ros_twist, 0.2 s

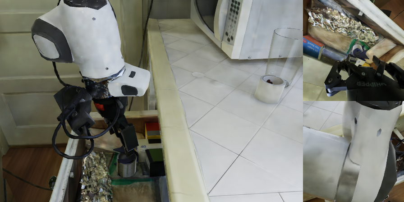R 372 -178 -94, 12 1 -99, -3 100 0, 88. Camera 214 -592 319, 42 72 -55, 86 -51 0

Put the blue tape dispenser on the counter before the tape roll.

twist: {linear: {x: 0.000, y: 0.004, z: -0.062}, angular: {x: -0.01, y: 0.03, z: -0.07}}
gripper: {position: 0.088}
